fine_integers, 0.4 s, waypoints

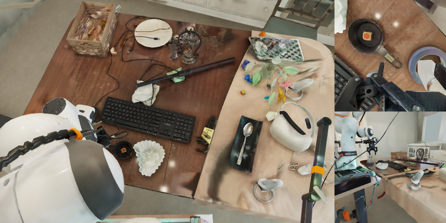R 340 170 142, -1 -5 -100, -51 86 -4, 80. Camera 34 -129 1065, 45 1 -89, 0 -100 0
34049,17011,14240,8319,-30043,781,7980

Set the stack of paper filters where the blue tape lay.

30999,1527,13930,5207,-30518,2873,8041
